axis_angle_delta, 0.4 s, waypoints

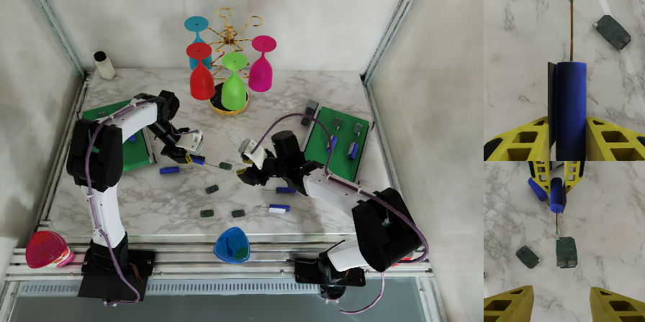R 275 -38 119, 29 76 -58, 94 -35 1, 40. L 328 132 66, -17 -51 -85, -95 30 1, 22. Camera -175 -30 946, 49 0 -87, 4 -100 3

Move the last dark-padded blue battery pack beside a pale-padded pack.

right position: -1.8 -8.4 -2.4; rotation: -0.81 0.23 0.54 21.8; gripper: 4.0
left position: -0.8 4.3 1.5; rotation: 0.01 0.07 1.00 19.1; gripper: 0.0
